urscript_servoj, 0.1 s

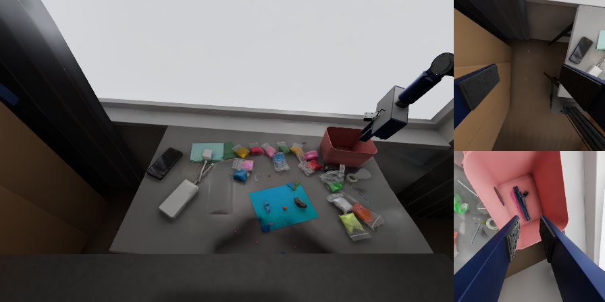R joints -7 44 17 -52 77 84 -57, 628 -529 154, 21 -2 -98, 86 -47 20, 27. L joints -166 -56 106 -74 -41 133 -5, 531 593 376, 18 0 -98, -1 -100 0, 86. Torso joints 478. Base. Head 0 49. Camera 117 -2 646, 66 0 -75, 0 -100 0
servoj([-0.1242, 0.7743, 0.2998, -0.9022, 1.3364, 1.4680, -1.0028]) # right
rq_move(175) # right
servoj([-2.8923, -0.9850, 1.8561, -1.2977, -0.7087, 2.3209, -0.0946]) # left
rq_move(0) # left
set_torso([0.478])
set_base([0.000, 0.000, 0.0000])
set_head([-0.0002, 0.8482])

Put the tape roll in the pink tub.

servoj([-0.1324, 0.6876, 0.2559, -1.0255, 1.3848, 1.4068, -0.8194]) # right
rq_move(178) # right
set_base([0.000, 0.000, -0.0004])
set_head([-0.0001, 0.8459])
